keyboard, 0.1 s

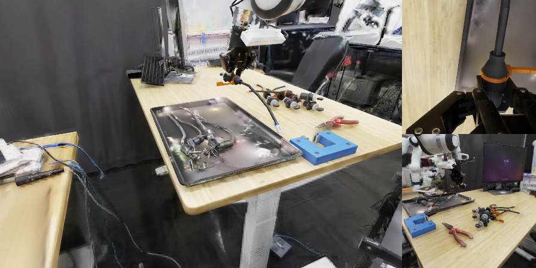R 108 206 773, -13 97 20, -88 -3 -47, 29. Camera 346, -1 48 88, 100 3 0

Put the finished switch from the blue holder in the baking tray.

> a2 f11 w2 e1 x29
